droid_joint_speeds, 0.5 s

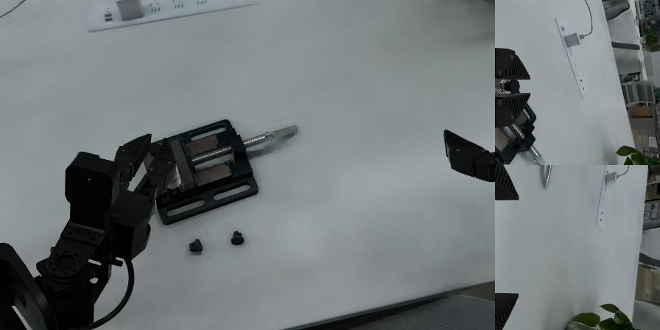R joints 4 -15 -21 -138 11 73 49, 485 -351 147, 79 21 -58, 26 -97 1, 108. L joints -61 53 -91 -111 69 5 36, 555 63 105, 82 -37 -42, -45 -89 -10, 18. Camera 155 24 780, 46 -10 -88, -22 -98 0

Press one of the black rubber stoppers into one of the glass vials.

[0.00, 0.00, 0.00, 0.00, 0.00, 0.00, 0.00, 0.00, 0.29, -0.12, 0.10, 0.32, -0.22, -0.49, -0.19, 0.91]
